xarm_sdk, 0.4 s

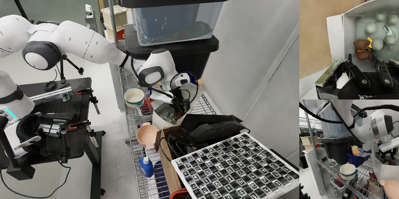R 851 -152 114, 33 -28 -90, -55 72 -42, 52. Camera 613 -675 776, 9 69 -72, 99 -13 0
arm.set_servo_cartesian([850.7, -151.8, 113.5, -154.8, 4.6, -140.3])
arm.set_gripper_position(498)

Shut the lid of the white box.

arm.set_servo_cartesian([848.5, -151.3, 114.7, -154.7, 4.4, -140.2])
arm.set_gripper_position(500)
